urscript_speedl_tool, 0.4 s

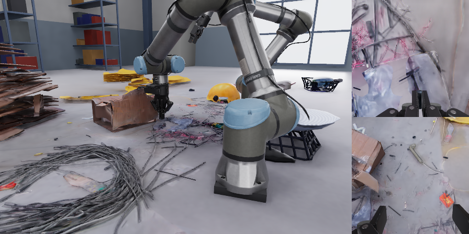R 96 -54 1517, -44 88 15, 34 1 94, 87. L -72 321 1182, 0 100 0, -84 0 55, 8. Camera 377, 0 26 96, 100 0 0

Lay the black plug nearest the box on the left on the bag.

speedl(in_tool([0.000, 0.000, 0.000, 0.00, 0.00, 0.00]), a=5) # right
rq_move(1) # right
speedl(in_tool([-0.014, -0.016, 0.019, 0.00, 0.00, 0.00]), a=5) # left
rq_move(254) # left
